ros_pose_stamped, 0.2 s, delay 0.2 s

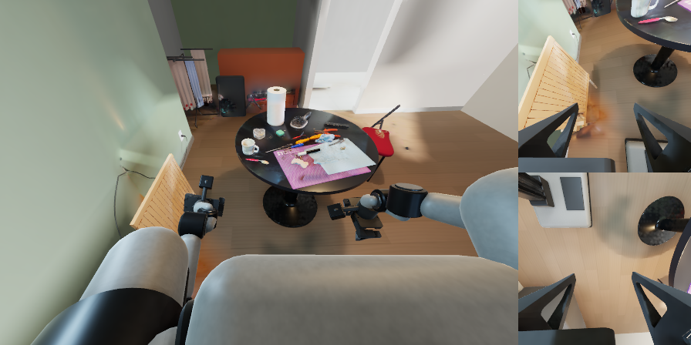R 348 -257 115, 0 0 -100, 100 1 0, 89. L 458 269 105, 76 14 -64, 0 -98 -21, 89. Base. Camera 62 61 668, 70 1 -72, 1 -100 -1
right_pose: {position: {x: 0.3483, y: -0.2568, z: 0.1151}, orientation: {x: 0.705, y: 0.709, z: -0.002, w: 0.000}}
right_gripper: {position: 0.0889}
left_pose: {position: {x: 0.4575, y: 0.2690, z: 0.1052}, orientation: {x: -0.904, y: 0.046, z: -0.413, w: 0.098}}
left_gripper: {position: 0.0894}
base: {forward: 0.0000, left: 0.0000, turn_left: 0.000}

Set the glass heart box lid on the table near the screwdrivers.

right_pose: {position: {x: 0.3480, y: -0.2569, z: 0.1150}, orientation: {x: 0.705, y: 0.709, z: -0.002, w: 0.000}}
left_pose: {position: {x: 0.4574, y: 0.2691, z: 0.1048}, orientation: {x: -0.904, y: 0.046, z: -0.413, w: 0.098}}
left_gripper: {position: 0.0891}
base: {forward: 0.0135, left: 0.0068, turn_left: -0.004}
